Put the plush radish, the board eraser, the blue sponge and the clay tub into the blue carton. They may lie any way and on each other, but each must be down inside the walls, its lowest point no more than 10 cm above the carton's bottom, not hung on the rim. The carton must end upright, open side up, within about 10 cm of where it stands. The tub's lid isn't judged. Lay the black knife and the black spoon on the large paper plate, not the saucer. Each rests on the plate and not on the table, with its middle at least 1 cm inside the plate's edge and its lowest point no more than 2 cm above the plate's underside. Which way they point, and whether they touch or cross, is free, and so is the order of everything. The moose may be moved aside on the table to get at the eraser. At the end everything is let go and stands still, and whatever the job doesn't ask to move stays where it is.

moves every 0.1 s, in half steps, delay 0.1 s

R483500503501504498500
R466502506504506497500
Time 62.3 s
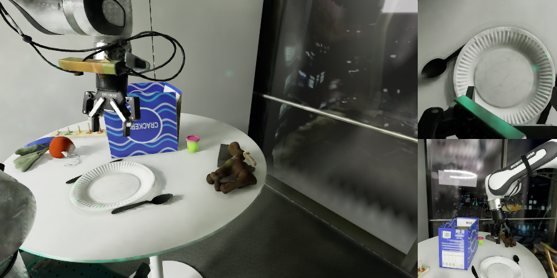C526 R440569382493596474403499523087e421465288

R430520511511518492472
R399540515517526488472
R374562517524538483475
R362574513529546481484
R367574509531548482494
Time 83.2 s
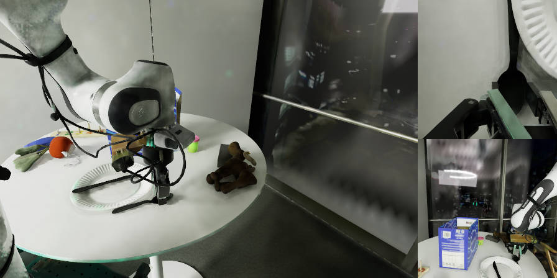C526 R473607369500600500464500593036e424464296

R502508496
R502508496
R502508496
R502508496
R502508496
R502508496
R502508496
R502508496
R502508496
R502508496
R502508496
R502508496
R506502483
R510494471
R514492458
R515488447
R512460448
R508432455
R481418489500490500490
R455412518500484500490
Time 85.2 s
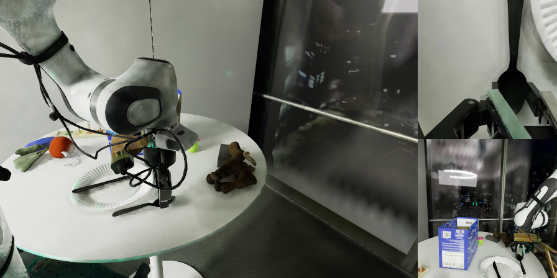C526 R475603364501600500465500594036e421465291

R417428557500474500490
R386446589499466502490
R379478599499468506490
R383504594496474507490
R419532565496484509490
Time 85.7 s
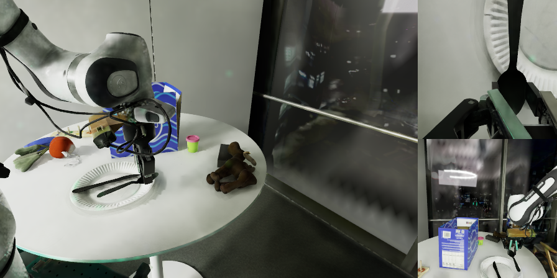C526 R460595376504600502450500586036e416465286

R451554545496490507490
R479558530498496508490
R490554520499500506490
R495534515
R497516512
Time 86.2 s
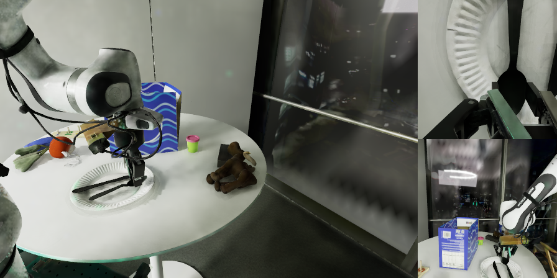C526 R452605382501600500444500583036e421464295

R499502511
R498496508
R498496508501500503516
R498496508501500503516
R498496508499500502516
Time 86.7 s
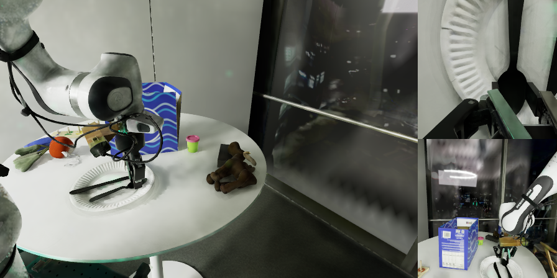C526 R452605383501600500444500583041e422464298

R499498506499500502510
R498498504
hold
hold
hold
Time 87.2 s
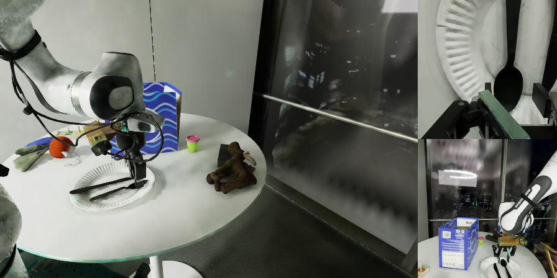C526 R452605384501600501445500583052e423464298

R497498496
R500498496
R500498496
hold
hold
hold
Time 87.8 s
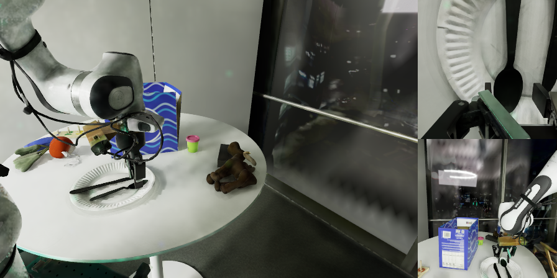C526 R452605384500600500445500583052e423464298

hold
hold
R504470500500496500510
R509442500500494500510
R547422508502478501508
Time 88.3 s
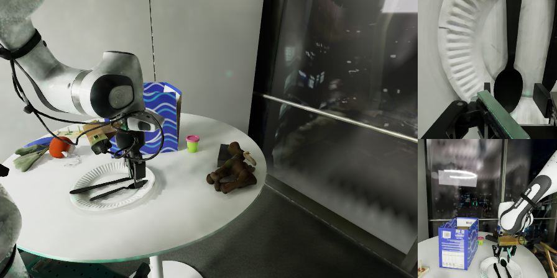C526 R452603384500600499444501583062e422464297

R585414513503464499500
R630422517503440499500
R658434519501422498500
R667448521499410497500
R666462525496404498500
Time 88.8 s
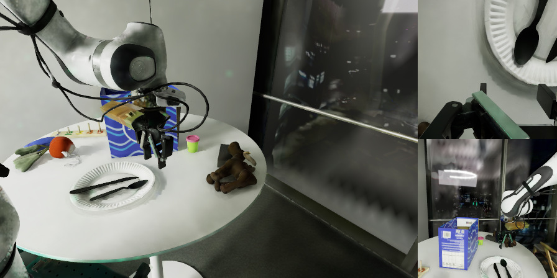C526 R472587387499600502417498556062e424464294

R664474529495402497500
R662480532495400497500
R669484533495400496500
R675486534495398496500
R677490535495406496500
